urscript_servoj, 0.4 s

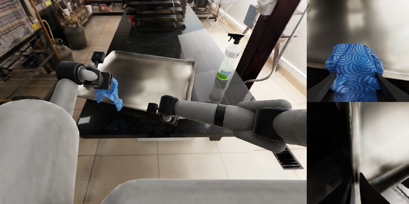R joints -38 11 -68 -82 0 73 -9, 538 -29 34, 47 -15 -87, 83 -25 50, 11. L joints -7 29 8 -120 34 72 0, 601 273 192, 71 -10 -69, -14 -99 0, 52. Torso joints 670. Base. Camera 65 60 608, 70 0 -71, 1 -100 0
servoj([-0.6709, 0.1834, -1.1920, -1.4263, 0.0060, 1.2767, -0.1535]) # right
rq_move(225) # right
servoj([-0.1174, 0.5052, 0.1374, -2.0942, 0.5912, 1.2520, 0.0010]) # left
rq_move(108) # left
set_torso([0.670])
set_base([0.000, 0.000, 0.0000])

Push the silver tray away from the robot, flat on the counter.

servoj([-0.6793, 0.1821, -1.1810, -1.4304, -0.0038, 1.2774, -0.1441]) # right
rq_move(255) # right
rq_move(223) # left
set_base([0.000, 0.000, -0.0001])
